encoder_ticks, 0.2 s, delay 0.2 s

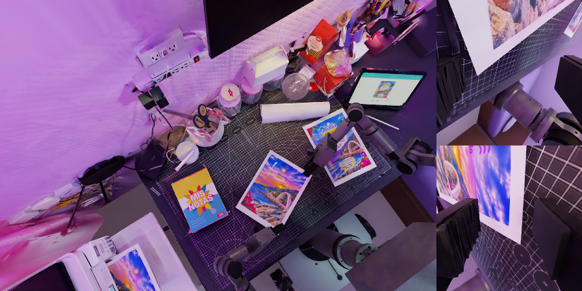R joints 134 -104 -68 -68 38 106 -4, 306 -37 36, -28 67 -69, 27 -63 -73, 43. L joints 76 111 -111 -115 -52 117 -36, 177 227 51, -20 -79 -58, 26 -61 74, 72. Camera 423 332 1151, 16 -10 -98, -56 -83 -1
3574,869,1274,1276,2479,3254,2004,43,2916,3316,780,739,1458,3374,1642,72

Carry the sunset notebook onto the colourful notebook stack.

3571,879,1222,1296,2542,3211,2029,42,2930,3284,854,750,1441,3309,1601,71
